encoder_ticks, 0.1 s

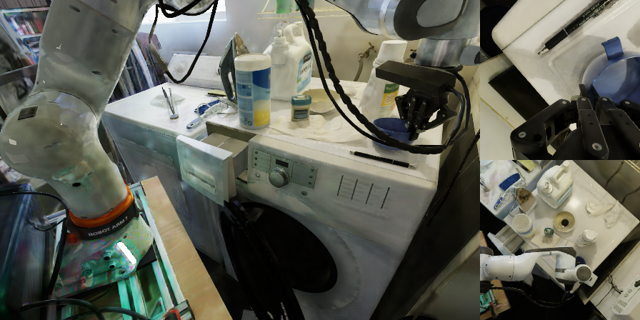R joints -8 37 -17 -78 13 116 -15, 689 -255 51, 3 -1 -100, 22 98 0, 3. Camera 89 -482 354, 38 73 -57, 86 -51 -8
1960,2468,1850,1160,2196,3373,1875,3

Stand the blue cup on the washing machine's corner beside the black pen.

1957,2479,1853,1170,2205,3395,1879,26
